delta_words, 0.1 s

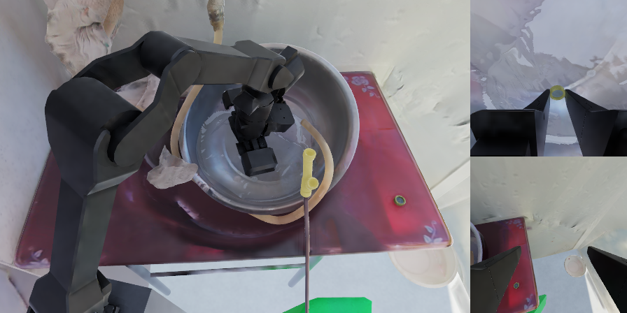R 461 232 242, 17 62 76, 98 -1 -21, 86. L 21 524 368, -9 99 14, 27 16 -95, 17. Camera 533, 0 84 54, 100 0 0

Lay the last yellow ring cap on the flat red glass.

R right 0 tipaway 0 L right 32 up 51 away 11 tipnear 2 cw 4 tipright 4 close 5
